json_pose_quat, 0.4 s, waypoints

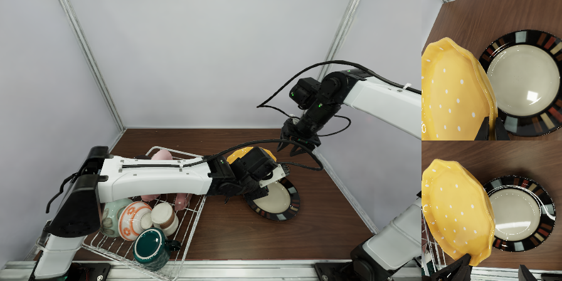R 294 -249 225, 10 25 -96, -22 -94 -26, 43. L 231 -158 146, 52 -55 -66, -85 -28 -44, 5. Camera -87 6 582, 77 0 -63, 0 -100 0
{"right": {"position": [0.294, -0.249, 0.225], "rotation": [0.130, -0.984, 0.116, -0.034], "gripper": 0.043}, "left": {"position": [0.231, -0.158, 0.146], "rotation": [0.041, 0.685, -0.599, 0.413], "gripper": 0.005}}

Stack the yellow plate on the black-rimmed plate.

{"right": {"position": [0.283, -0.237, 0.214], "rotation": [0.127, -0.971, 0.196, -0.052], "gripper": 0.044}, "left": {"position": [0.230, -0.160, 0.150], "rotation": [0.044, 0.684, -0.597, 0.416], "gripper": 0.000}}
